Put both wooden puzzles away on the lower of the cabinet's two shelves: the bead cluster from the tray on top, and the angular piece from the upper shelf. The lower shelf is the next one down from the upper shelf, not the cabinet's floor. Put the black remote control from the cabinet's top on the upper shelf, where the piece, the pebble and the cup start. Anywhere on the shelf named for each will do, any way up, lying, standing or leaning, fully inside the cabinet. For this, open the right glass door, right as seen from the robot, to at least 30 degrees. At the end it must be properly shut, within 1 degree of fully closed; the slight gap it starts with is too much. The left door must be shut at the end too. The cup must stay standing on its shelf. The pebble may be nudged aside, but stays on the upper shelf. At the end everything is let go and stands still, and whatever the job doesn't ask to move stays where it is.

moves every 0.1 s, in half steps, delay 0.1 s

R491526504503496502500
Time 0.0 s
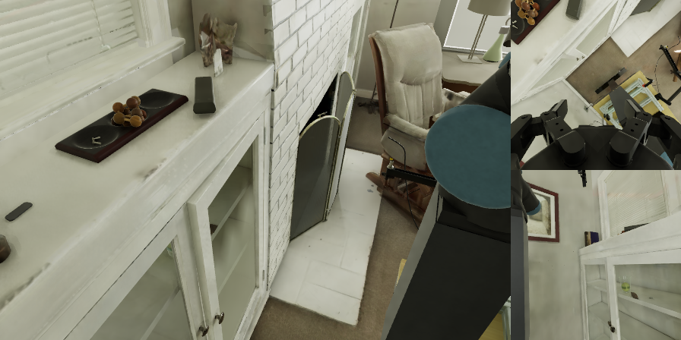C536 R517521393498600500592501540085

R484550507507492504500
R469596511512486507500
R461620513515482510500
R454646513517480511500
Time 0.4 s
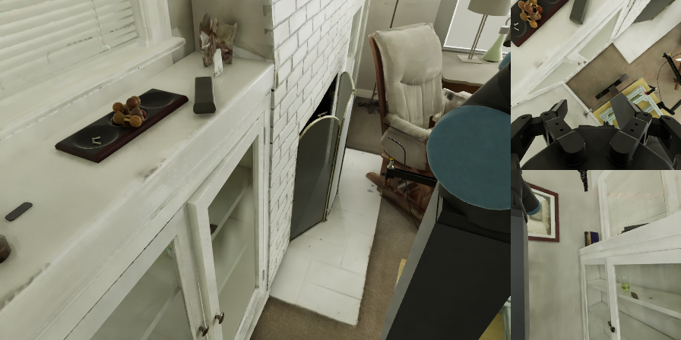C536 R513531395495600505590503544085

R454648513519478512500
R454652513520478510500
R454652513520476510500
R453652511518478509500
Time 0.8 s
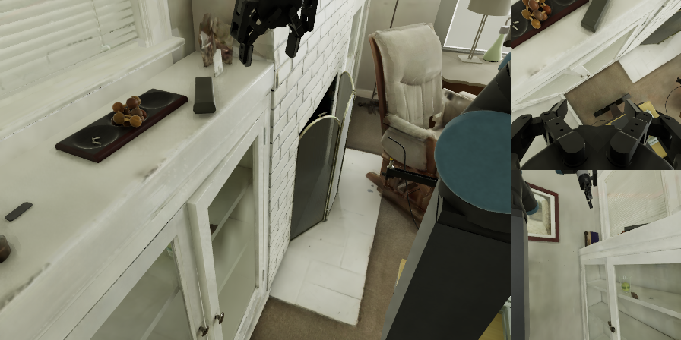C536 R504557399485598516583503556085

R453652511517478511500
R457654508517478511500
R460654508517478511500
R464656501514478509495
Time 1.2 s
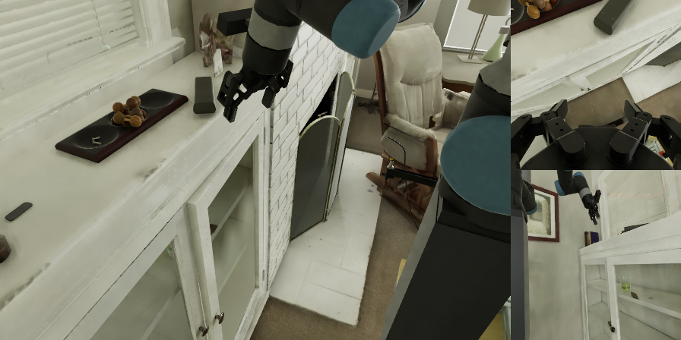C536 R496583403475594525575502566085

R466656498511478509495
R475658491508478510490
R479658489508478510495
R483658489506478509489
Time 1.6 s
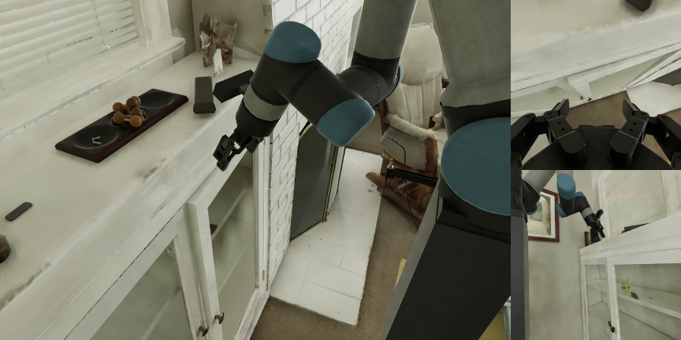C536 R489614403464589529564501577075

R481658493506480509494
R483658494506480509489
R482656495506482509495
R486658496505482508490
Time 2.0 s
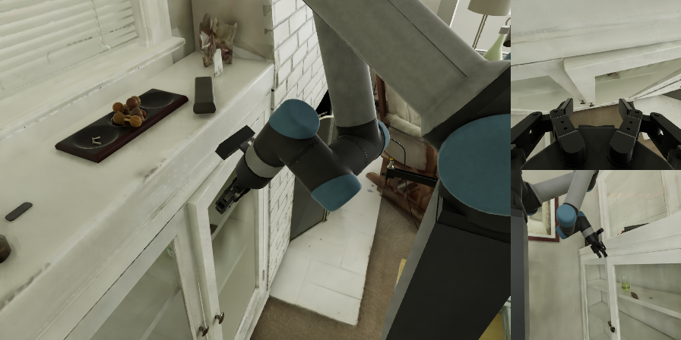C536 R485642402455585528553500585064

R486656496505484508495
R490658496504486505493
R490656496504488505500
R494656498501492503500
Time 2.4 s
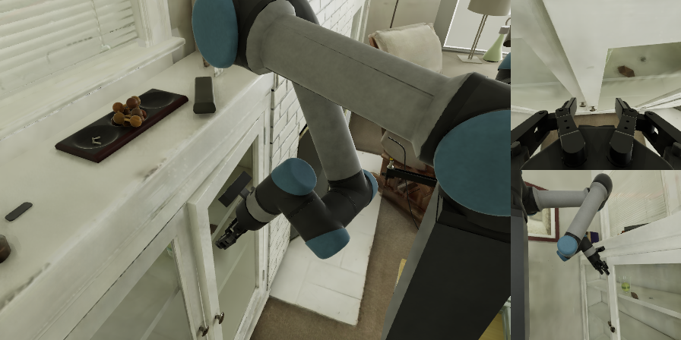C536 R482666402449582526546500589058

R497656498501494503500
R501658498499494502500
R502658497
R501658498500496500500
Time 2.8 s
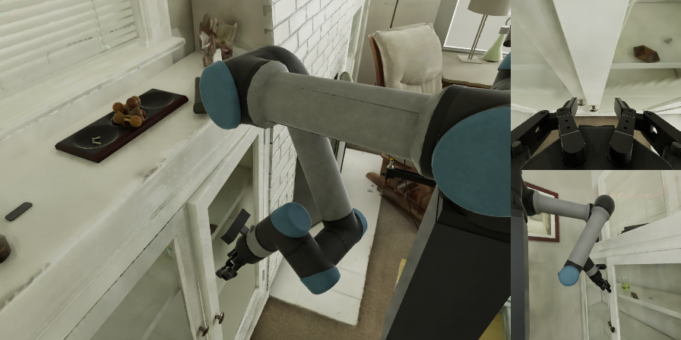C536 R480698401446581524541500591056

R501658498500496500500
R500656496
R502654494499496502500
R502634494
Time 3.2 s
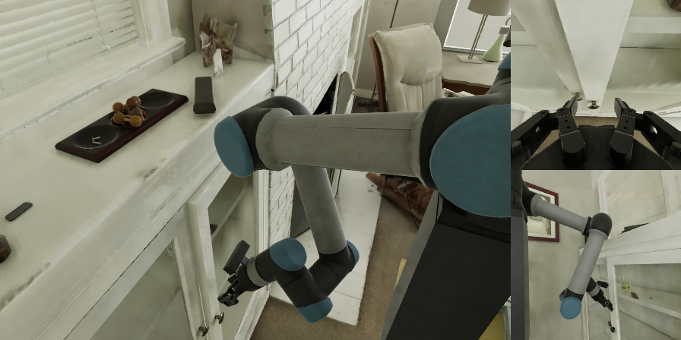C536 R479722402445580523539500592056

R502618494500496500500
R503582495
R504562493
R504530493
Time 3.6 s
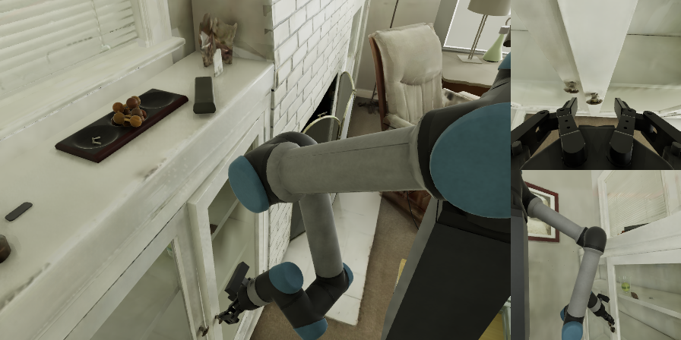C536 R479741402444580523537499593056

R504516493
R504504493
R504504493
R504504493
R503502495
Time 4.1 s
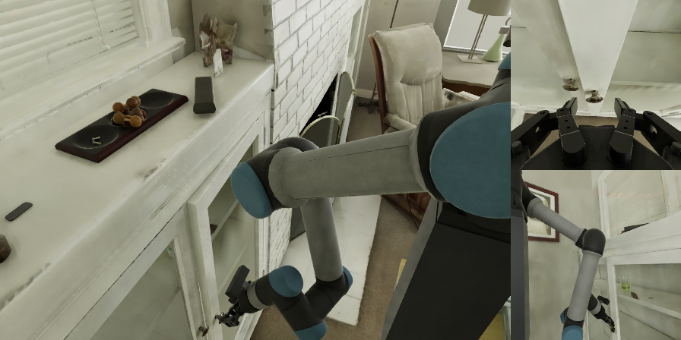C536 R479743401444580523537500593056

R502502497
hold
hold
hold
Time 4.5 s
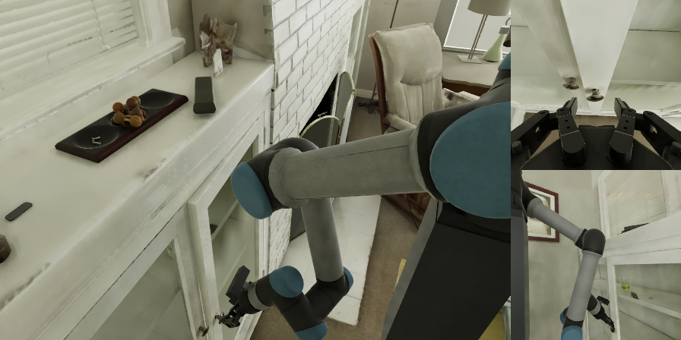C536 R479744401444580523537500593056

hold
R492518502
R485536505500498500500
R477556507
R476560508
R478550505
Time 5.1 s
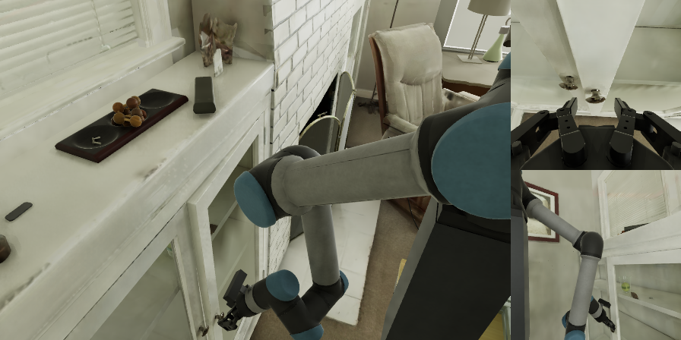C536 R476750402444580522537500593056

R485536505
R492516502499500502460
R496508502499500502460
R500500500500500500460
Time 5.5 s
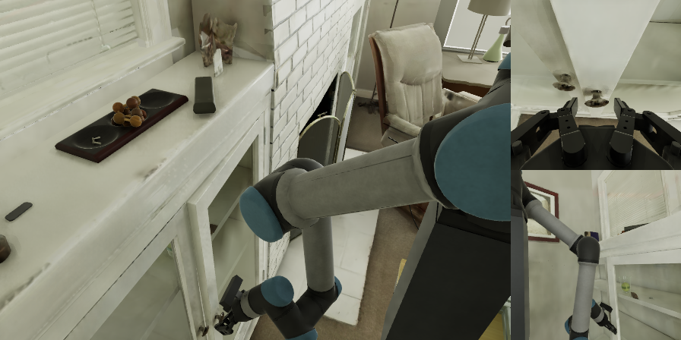C536 R474756402444580522536500593047

R501500503500500500461
R500500500
hold
hold
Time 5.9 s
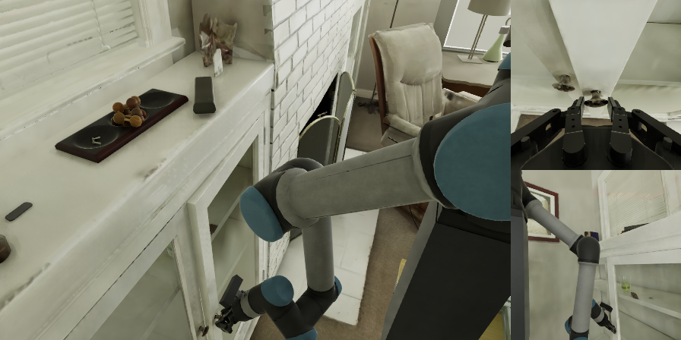C536 R474756403444580522536500593035

R501498503500500500514
R501498506
R503498507
R500498507500500500495
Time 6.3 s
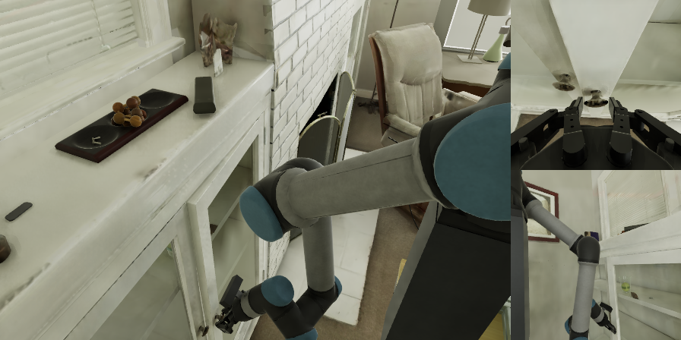C536 R474756403444580522536500593049

R502498508500500500486
R499498509500502500487
R500496507
R499498509
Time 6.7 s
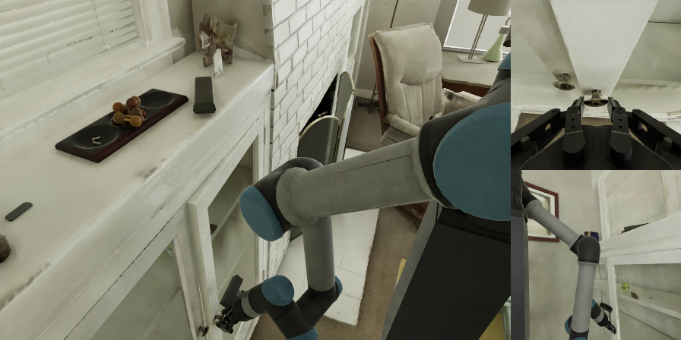C536 R474756403444580522536500593036

R500498507
R497498508
R500498507
R500498507
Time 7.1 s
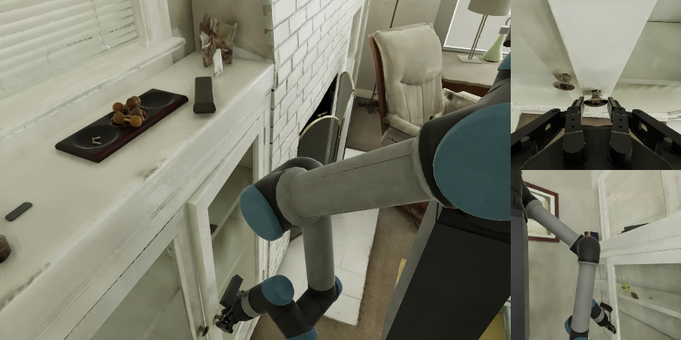C536 R474756403444580521536500593036

R500498507502500501464
R500498507502500501464
R500498507502500501465
R500498507
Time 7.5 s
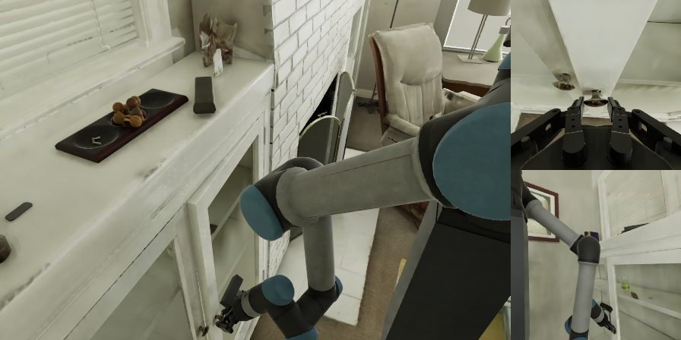C536 R474756403444580521535500593035

R500498507
R500498507
R500498507
R500498507
R500498507
R500498507
R500498507
R500498507
R500498507
R500498507
R500498507
R500498507
R500498507
R527498498500496500490
R553498491500488500490
R583498484502480501490
R592498485502478501490
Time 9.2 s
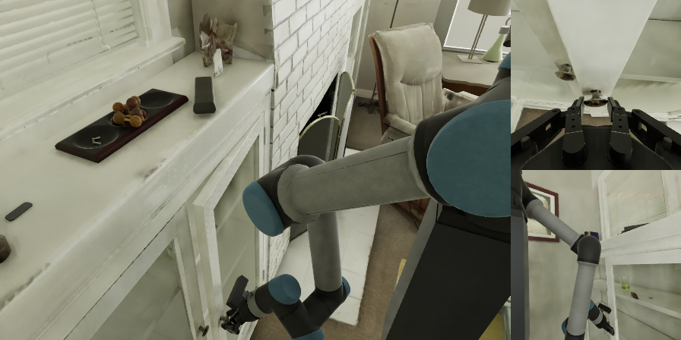C536 R482756400443580517529500596035

R580498489502482501490
R563498495500486500490
R531498500502494501523
R515498502502498501523
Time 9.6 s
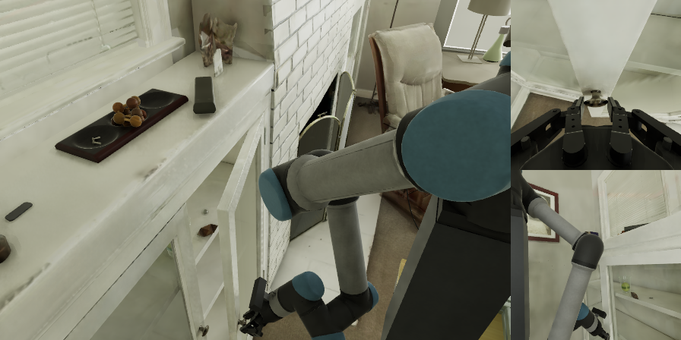C536 R494756398441580511519500598035

R501498506502502501523
R500500504500500500516
hold
hold
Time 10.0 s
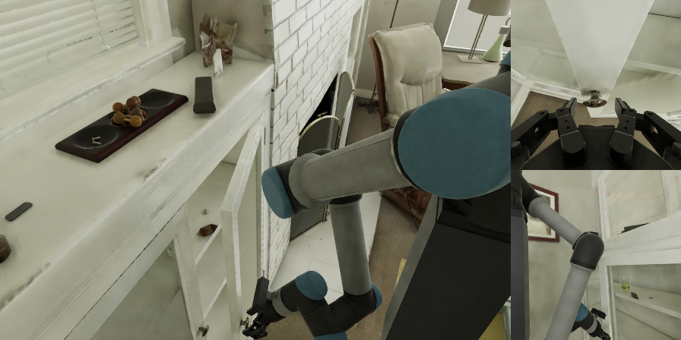C536 R494756398441580511519500598058

hold
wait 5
R502474501
R502448501501502498500
R503402499499504497500
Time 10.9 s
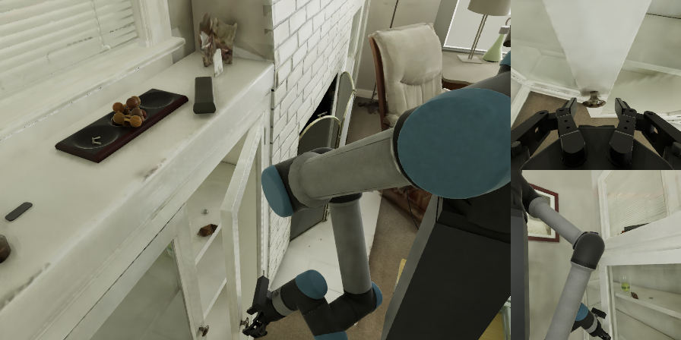C536 R494752399441580512519500598058

R503378499499506494500
R503354495498506496500
R500350496500504496500
R500346496499502497488
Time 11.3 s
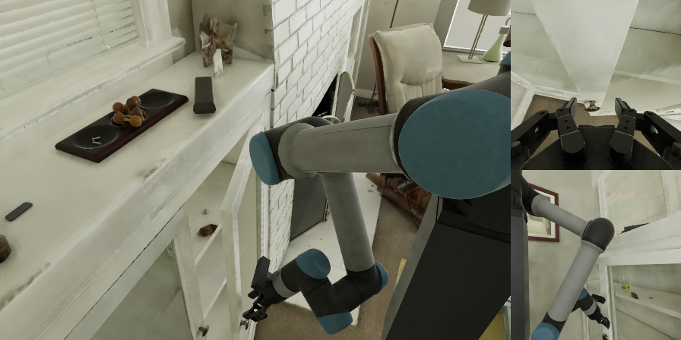C536 R495728400444581514524500597058

R500346496499502497488
R500346496499502497481
R501348498499502497492
R501348498499502497485
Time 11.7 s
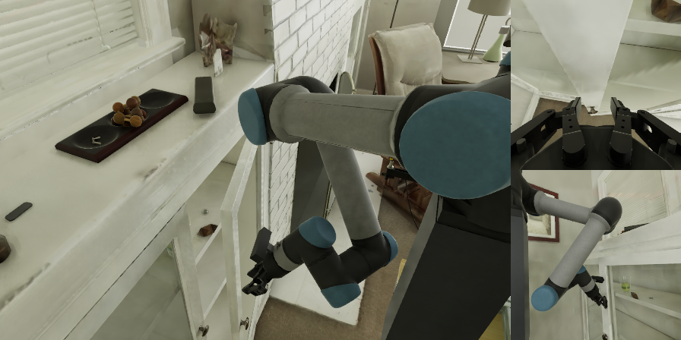C536 R495701400446583515526500597038

R501346498499502497492
R501346498500502496485
R501346498499502494492
R499346497498502492485
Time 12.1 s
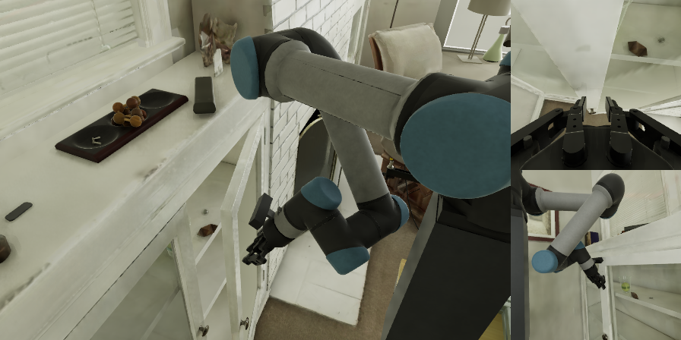C536 R496673401448584515528500596023

R499348497498502492492
R498348499498500489486
R500348500496502488493
R497358501496502488488
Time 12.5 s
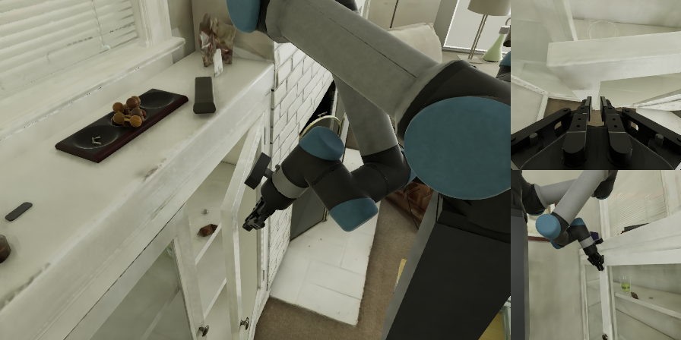C536 R496650402452587515530500595011

R494370498496502488495
R470404502498500489493
R449430506496500491500
R422470507499500494500
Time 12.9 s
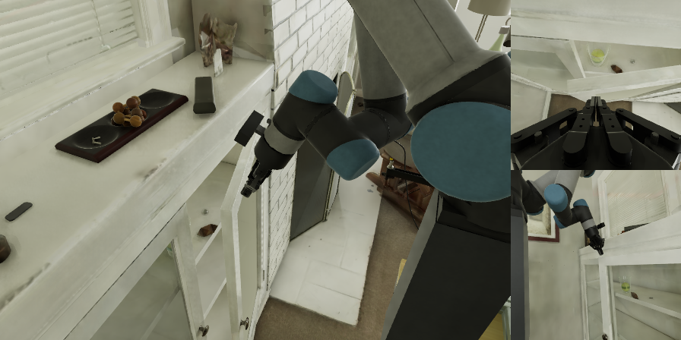C536 R494628404459590514532500595002

R412490508
R423504506501500498500
R442502501
R472502496
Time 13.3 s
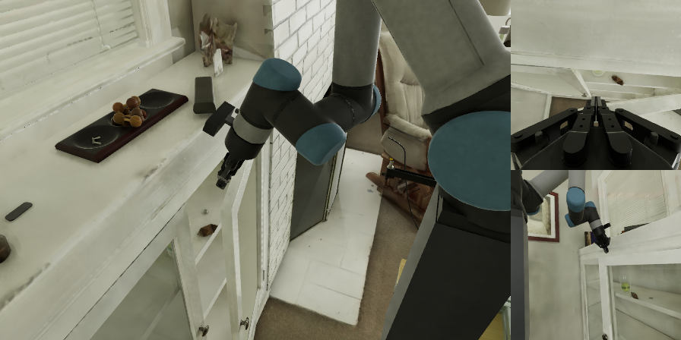C536 R480626408461591514534500594001

R485500493
R496500491
R496500491
R496500491
R496500491
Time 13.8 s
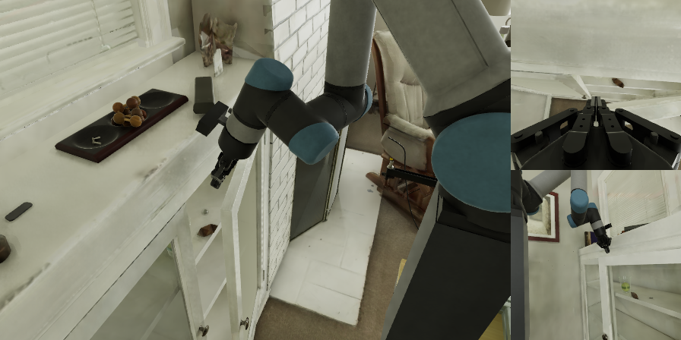C536 R478626408461591514534500594001

R497500493
R499500494
hold
hold
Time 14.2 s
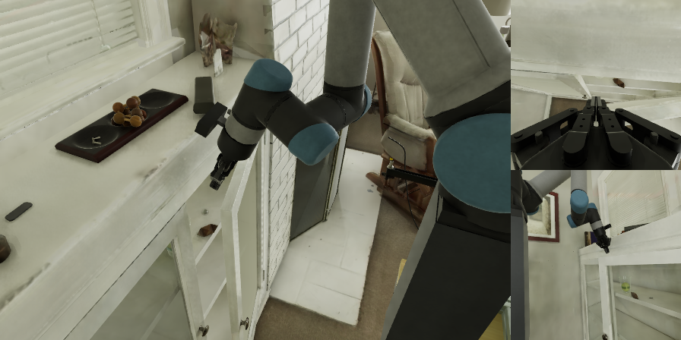C536 R478626407461591514533500594001

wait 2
R494526498
R487550499499500497499
R488564497
R493556496
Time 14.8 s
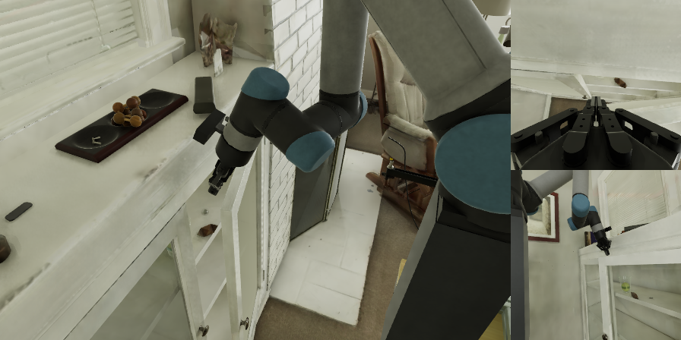C536 R476631406462591514533500594001

R509536494
R519520493499500497499
R530506493
R534504498498502496499
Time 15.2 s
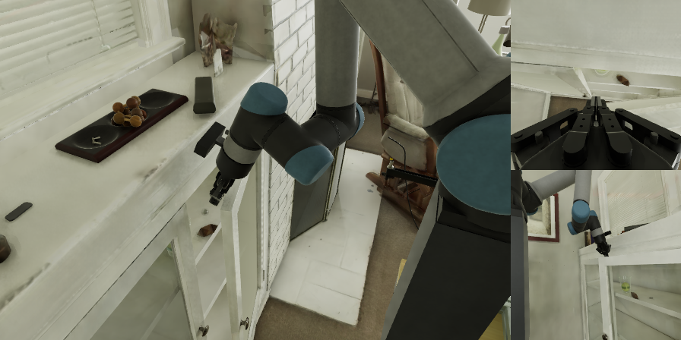C536 R477637405462592513532500595001

R548502502495504492499
R559504504494504487499
R578504511493506481499
R589504516492508479499
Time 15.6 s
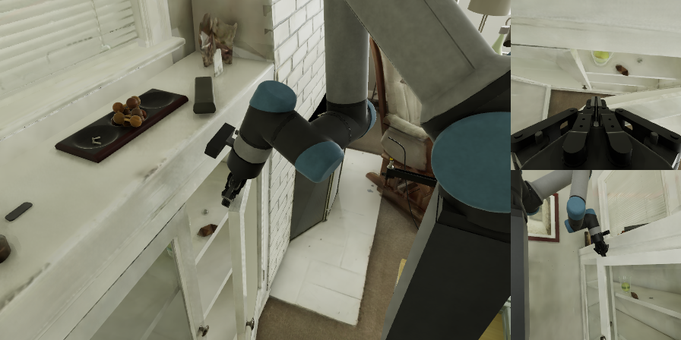C536 R485637404468594511533500594001

R605504524490512475499
R612504526490512475499
R618504534490514475499
R622504539491514477499
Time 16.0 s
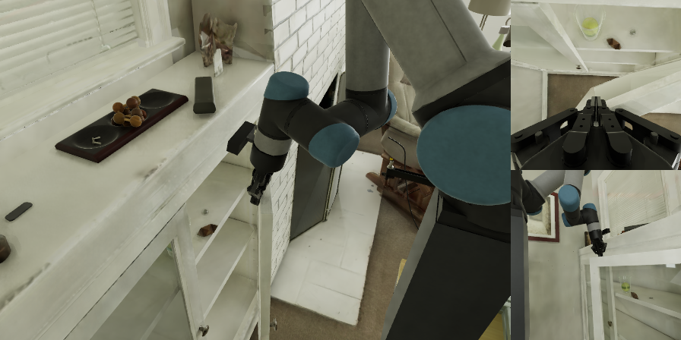C536 R503638407483598507538500592001

R626502548491514480499
R628500552492514483499
R625500560492514486499
R622500565493516489499
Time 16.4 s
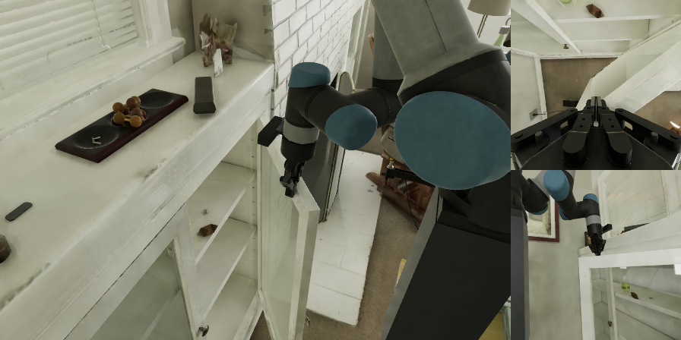C536 R527638416496600502546500589001

R612500570495516492499
R606500572496514495499
R596500570498512496499
R588500570498512499499
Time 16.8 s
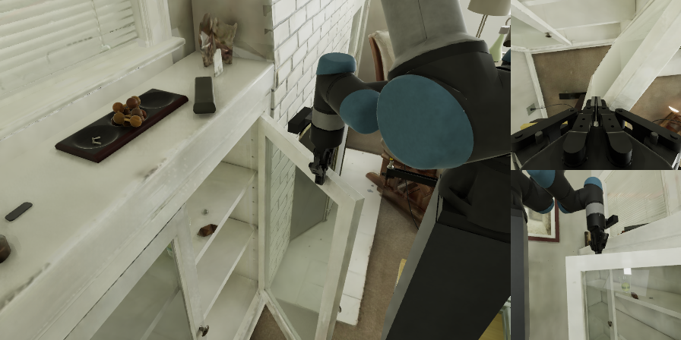C536 R543638426500600500552500585001

R579500566500512500499
R573500565500512500499
R566500561500510500499
R561498557500508500499
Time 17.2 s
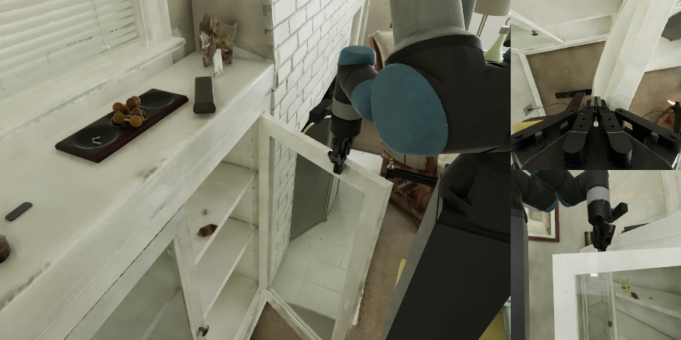C536 R558638439501600499558500582001

R548494544502508501499
R535488534502506501499
R505462508503506502499
R484440488502506504499
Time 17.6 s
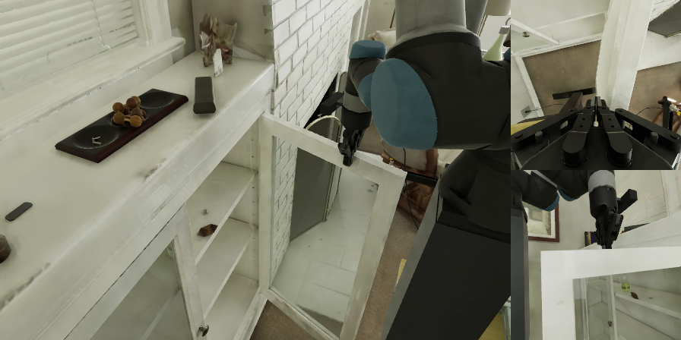C536 R563636444500600500560500580001

R448410467506508506514
R424396459506508509500
R395392460511508512513
R383398464514508516500
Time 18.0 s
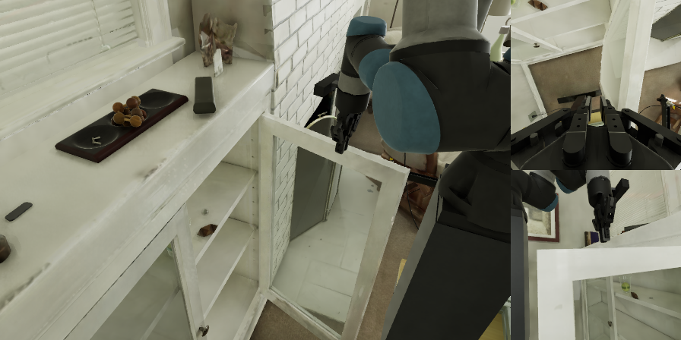C536 R551618438496600504564499577015

R373408469514508519512
R371408468514506519512
R368410469514506519522
R368410469517506518512
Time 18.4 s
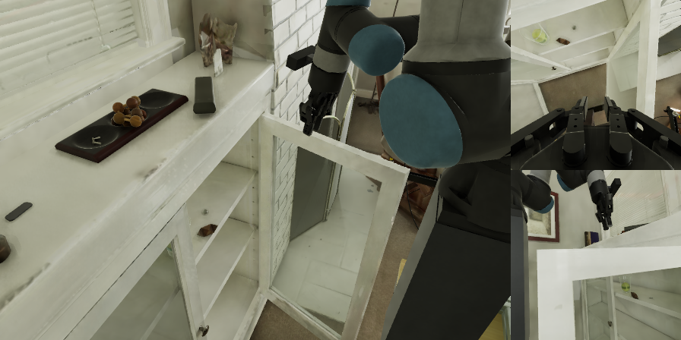C536 R528602432485598514567499574028

R366412472515508517520
R366414472515508517511
R361420476514506516516
R358428474514506516507
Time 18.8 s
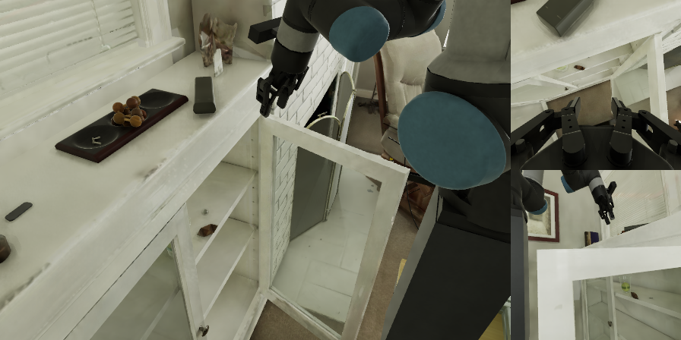C536 R504587427476594525570499571049

R353438478513506513510
R351444477511508512500
R347454479511508509505
R345460480509508508500
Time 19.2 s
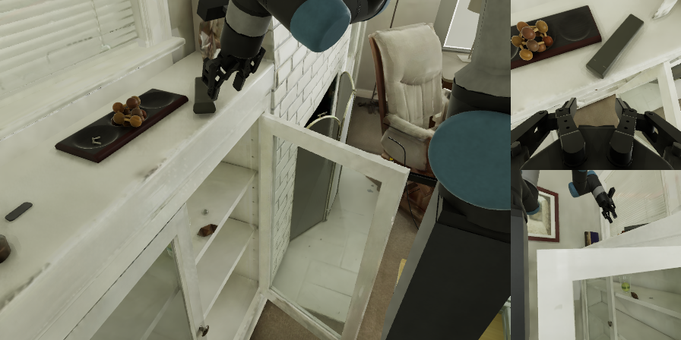C536 R478575423470590533573500568059

R346470481507508507500
R348472482507508507500
R365480486507506507500
R382486489506504506500
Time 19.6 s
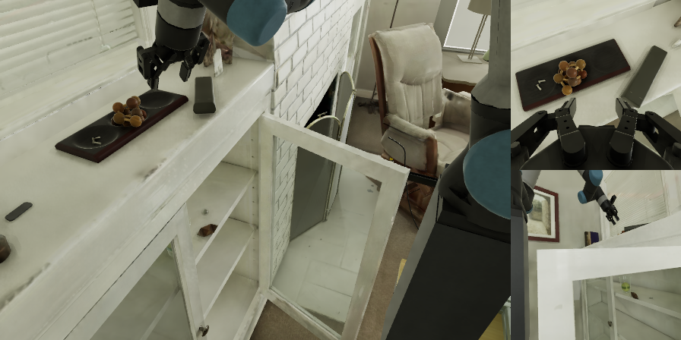C536 R454570420468587538576500565060

R415516503
R435540516502502501500
R463554524
R474548522
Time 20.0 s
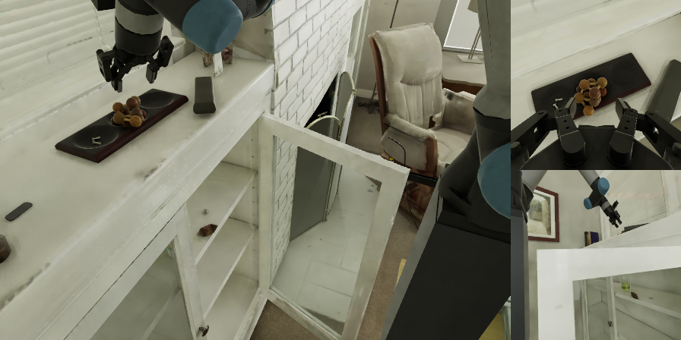C536 R438573421467585541577500564060

R490528512
R496514510
R501504506
R501504506
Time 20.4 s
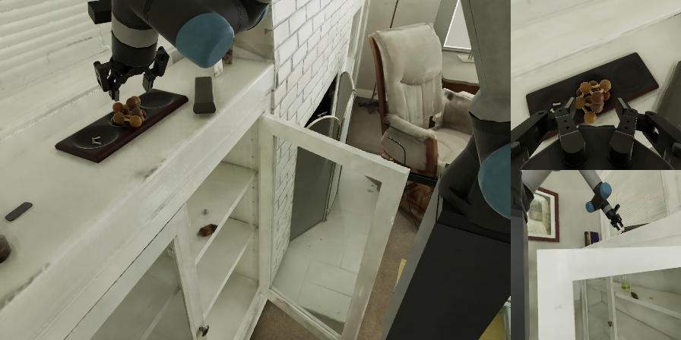C536 R436578423467585541577500564060

R501504506
R501502506
R501502506
R501500506
R502500504
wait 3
R494514510
R488530519
R484538521
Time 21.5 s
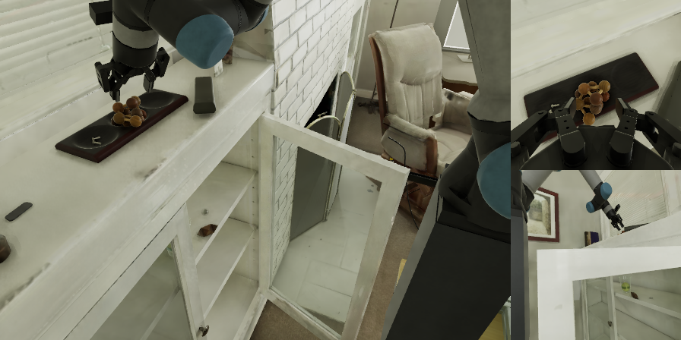C536 R435580424467585541577500563060

R487534518
R492518509500502500460
R497508505500502500460
R501500503500502500460
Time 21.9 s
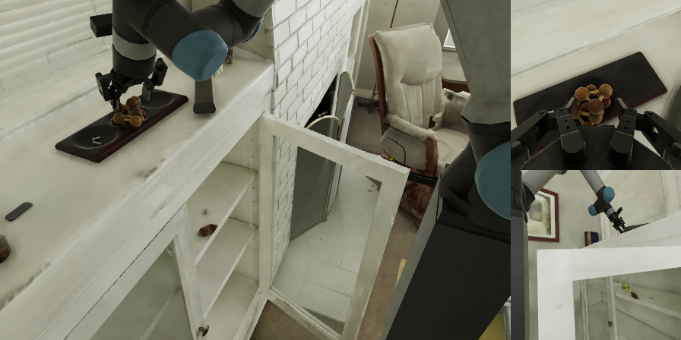C536 R434584427467585541578500563042

R499500502500500500460
R499500502500500500474
R500500500500500500478
R500500500500500500478
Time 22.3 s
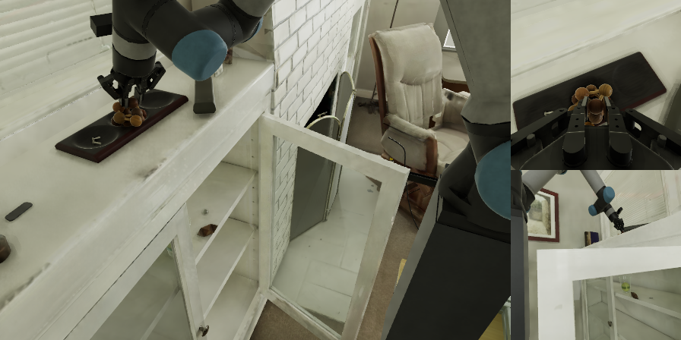C536 R434584427467585541578500563022

R500500500500500500478
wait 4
R507476497
R513450494
R516434493
R516436493
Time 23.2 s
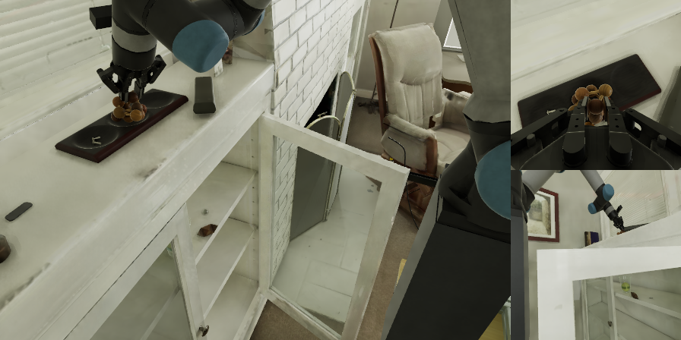C536 R435579426467585541578500563022

R510460495
R507480497
hold
hold
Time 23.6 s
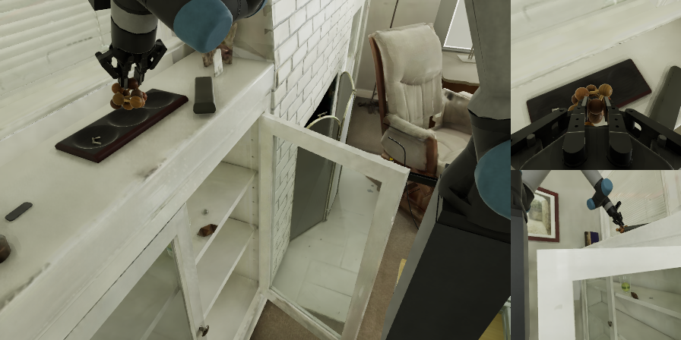C536 R436572426467585541578500563022

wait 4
R525500490
R551498480
R593496464500496500490
R618492456
R639492448500494500490
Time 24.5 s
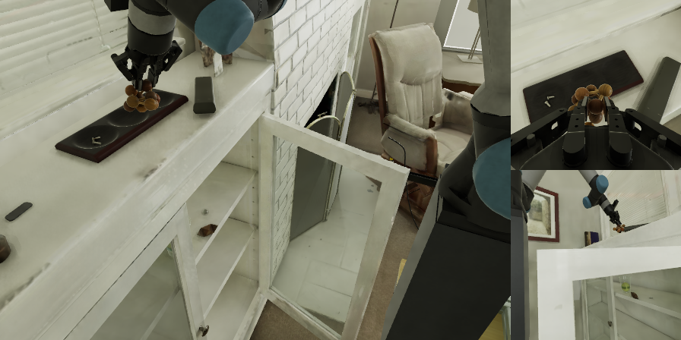C536 R450572420467585540577500564022

R642494448500496500490
R639516455500494500490
R632536463499494502490
R608578483501492503490
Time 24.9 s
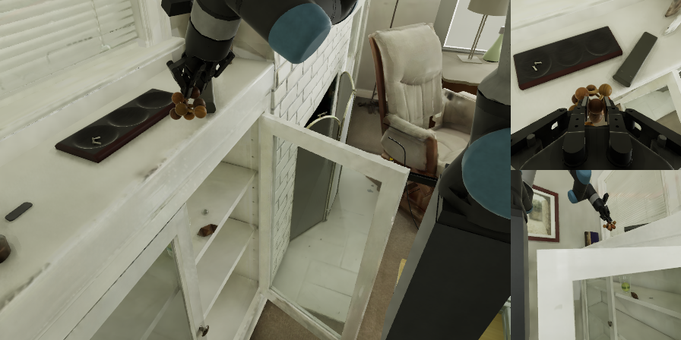C536 R473573412466585539575500566022

R585604497502494501490
R550634518502494501490
R532644527500494500490
R519654533500494500490
